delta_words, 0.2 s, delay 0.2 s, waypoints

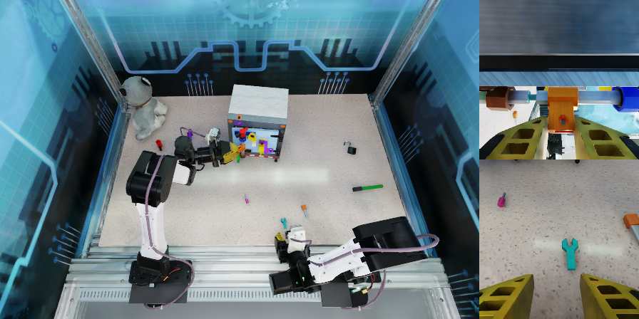R 143 948 264, -19 47 86, 98 7 18, 34. L -24 836 531, 99 -1 14, -1 -100 0, 19. Camera 984, -1 86 51, 100 1 0

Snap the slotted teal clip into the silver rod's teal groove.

R right 12 up 5 away 7 tipaway 4 ccw 1 tipright 3 open 1 L up 1 cw 1 close 19
